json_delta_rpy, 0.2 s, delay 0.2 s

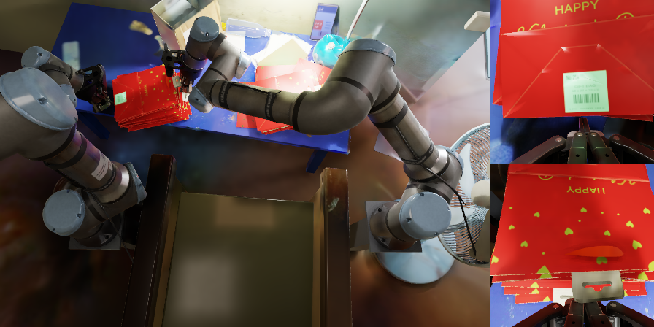R 476 226 190, -8 36 -93, 98 22 0, 0. L 420 479 182, 7 -30 -95, -98 -22 0, 0. Camera -155 -7 1258, 31 1 -95, 1 -100 0

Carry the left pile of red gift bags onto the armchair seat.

{"right": {"position": {"x": 0.3, "y": 0.0, "z": 4.7}}, "left": {"position": {"x": -0.1, "y": -0.1, "z": 4.8}}}
